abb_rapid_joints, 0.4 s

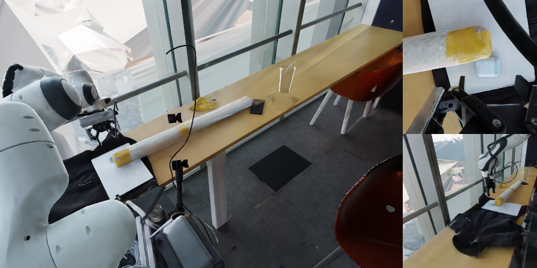R joints -2 55 -19 -73 14 117 -10, 672 -193 118, -19 0 -98, 20 98 -4, 76. Camera -299 -121 863, 65 -39 -66, -57 -82 -7
MoveAbsJ [-2.1,55.5,-18.5,-72.8,13.9,116.9,-10.1], vmax, fine, tool0;
g_MoveTo 76.0;

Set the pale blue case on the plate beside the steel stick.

MoveAbsJ [-3.9,59.8,-16.6,-70.2,16.0,119.3,-11.3], vmax, fine, tool0;
g_MoveTo 76.1;
